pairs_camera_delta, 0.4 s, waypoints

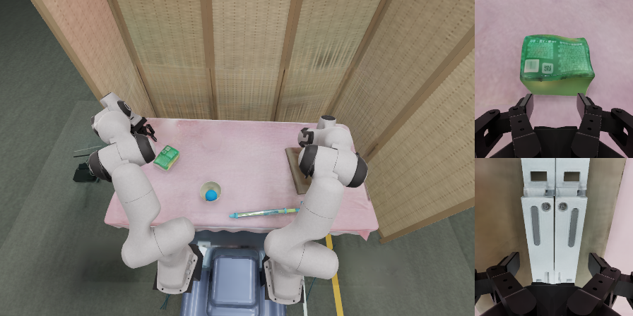R 455 46 1404, 3 75 67, 99 -10 7, 85. L -489 -81 1367, 45 66 60, -49 74 -46, 55. Camera 1248, 1 -52 -85

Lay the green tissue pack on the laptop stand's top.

R: position x=+1 y=-52 z=-86 rotation rx=+0.0 ry=+0.0 rz=+0.0 | L: position x=+0 y=+0 z=+0 rotation rx=+0.0 ry=+0.1 rz=-0.1
